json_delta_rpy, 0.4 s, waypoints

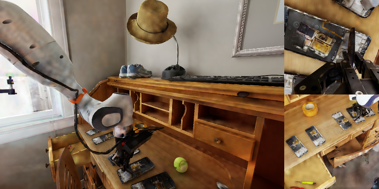R 547 -297 210, 1 -2 -100, -100 3 -1, 13. Camera 232 -642 638, 78 60 -19, 61 -79 0

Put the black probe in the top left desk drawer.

{"arm": {"position": {"x": 0.4, "y": 152.2, "z": 30.2}, "rotation": {"roll": 1.0, "pitch": 0.6, "yaw": -9.4}, "grip": 0.00}}
